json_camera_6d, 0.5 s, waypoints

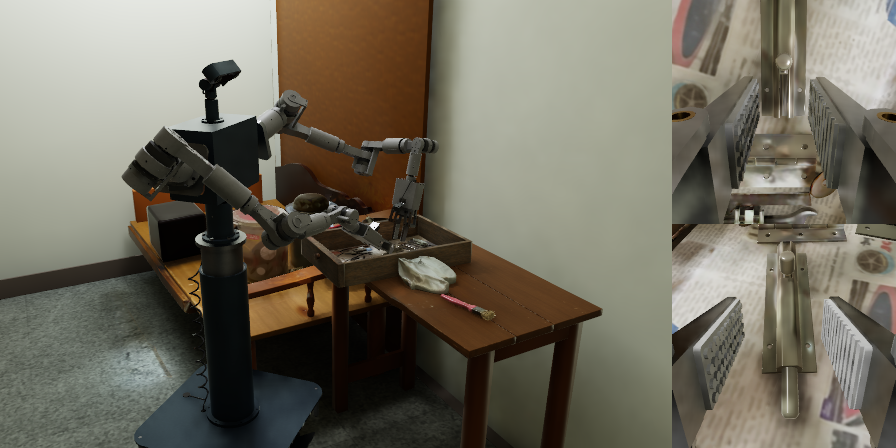R 166 83 2119, 54 36 76, 73 26 -64, 41. L 222 42 2164, -18 97 16, -73 -24 64, 25. Camera 846, 0 -94 -34
{"right": {"position": [0.166, 0.083, 2.119], "rotation": [0.427, -0.895, 0.126, 0.727, 0.257, -0.637], "gripper": 0.041}, "left": {"position": [0.222, 0.042, 2.164], "rotation": [-0.662, -0.001, -0.750, -0.728, -0.240, 0.642], "gripper": 0.025}}

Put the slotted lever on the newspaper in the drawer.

{"right": {"position": [0.168, 0.071, 2.114], "rotation": [0.423, -0.895, 0.139, 0.729, 0.246, -0.638], "gripper": 0.043}, "left": {"position": [0.223, 0.030, 2.159], "rotation": [-0.662, -0.001, -0.749, -0.728, -0.238, 0.643], "gripper": 0.027}}
